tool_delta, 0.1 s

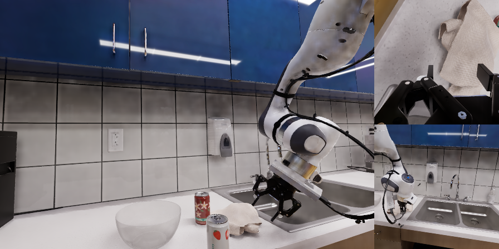R 246 247 627, -50 82 27, -70 -57 42, 65. Camera 310, 0 -8 100, 100 3 0

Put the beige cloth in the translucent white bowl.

R496500522486501496501
